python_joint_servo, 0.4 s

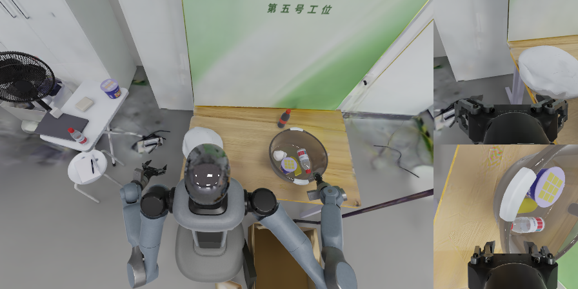R joints -144 49 97 116 -45 21 -28, 231 -628 154, 59 -23 -77, 79 36 49, 57. L joints 108 -80 -73 -135 -15 34 44, 305 328 143, 79 -23 -57, -26 -96 2, 103. Camera -176 -24 1310, 47 0 -88, 3 -100 2
right.servo_j([-2.520, 0.860, 1.695, 2.021, -0.788, 0.372, -0.480])
right.gripper.move(0.057)
left.servo_j([1.890, -1.399, -1.267, -2.353, -0.260, 0.588, 0.765])
left.gripper.move(0.103)

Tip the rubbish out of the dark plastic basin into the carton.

right.servo_j([-2.442, 0.731, 1.545, 1.910, -0.828, 0.291, -0.434])
right.gripper.move(0.016)
